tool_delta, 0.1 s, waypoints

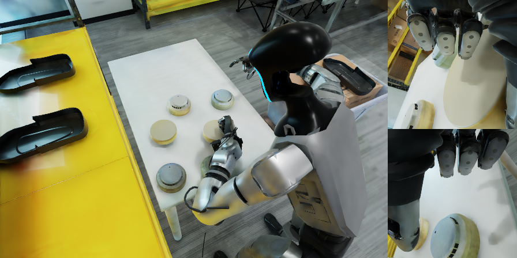R 186 579 719, -65 53 -55, 58 -12 -80, 82, tips -18 -50 140, -19 -155 136, 1 -81 89, 15 -83 88, 31 -86 81. L 85 657 483, -61 68 40, 57 2 82, 85, tips -19 52 140, -20 158 132, 2 85 88, 16 85 86, 31 91 82. Camera 660, 0 79 61, 100 0 0

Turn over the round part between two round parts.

R500500500500500499501t500501500i500500500 L504499501500501499479t500500500
